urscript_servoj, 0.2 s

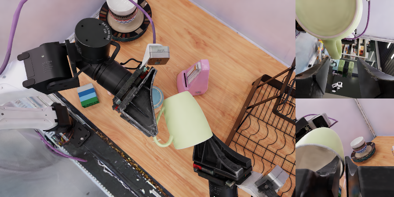R joints 36 54 26 51 -11 41, 242 -63 337, 62 69 38, 76 -38 -53, 6. L joints -31 65 68 -19 54 -78, 167 24 382, 8 -98 -17, 4 -16 99, 47. Camera 132 2 763, 19 17 -97, 65 -76 0
servoj([0.6335, 0.9425, 0.4586, 0.8988, -0.1918, 0.7144]) # right
rq_move(238) # right
servoj([-0.5329, 1.1320, 1.1871, -0.3314, 0.9419, -1.3642]) # left
rq_move(115) # left

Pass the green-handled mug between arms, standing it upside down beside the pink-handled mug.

rq_move(255) # right
servoj([-0.5384, 1.1273, 1.1464, -0.3050, 0.8852, -1.3822]) # left
